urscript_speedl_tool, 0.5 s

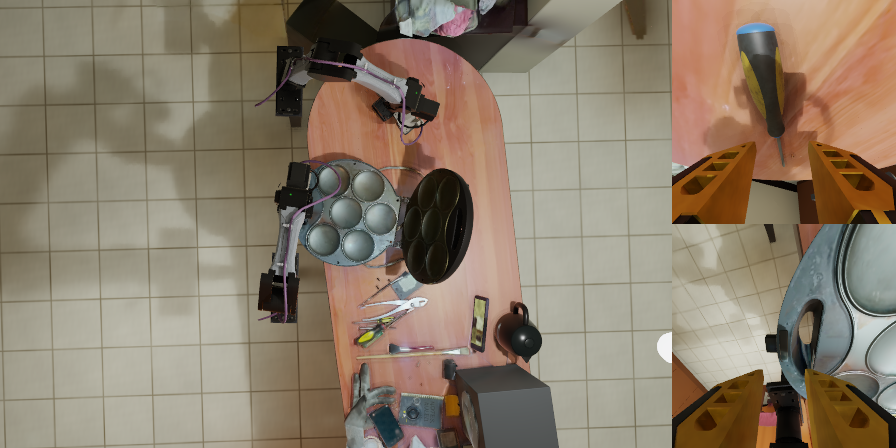R -57 1883 64, -1 100 -4, 99 1 -17, 36. L 215 1948 371, -11 99 13, -77 0 -64, 47. Camera 1990, 3 100 1, 100 -3 0

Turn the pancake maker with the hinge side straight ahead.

speedl(in_tool([0.002, 0.000, 0.039, 0.00, 0.01, 0.00]), a=5) # right
rq_move(158) # right
speedl(in_tool([-0.058, -0.012, -0.129, 0.04, 0.22, -0.29]), a=5) # left
rq_move(41) # left
